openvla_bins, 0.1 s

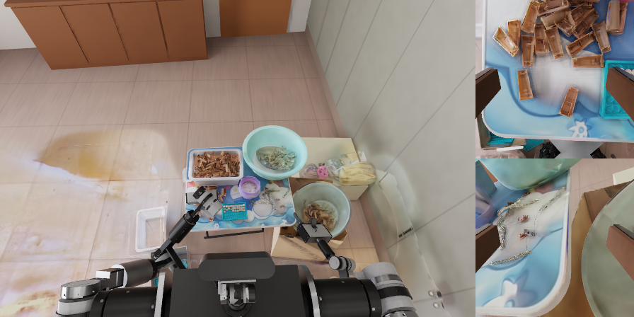R 328 292 1383, -31 -53 79, 90 11 42, 74. L -165 208 1345, -5 25 97, 99 -9 7, 74. Camera 1357, 1 -57 -82

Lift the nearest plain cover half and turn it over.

96 124 128 130 113 116 255 128 128 128 128 128 128 255
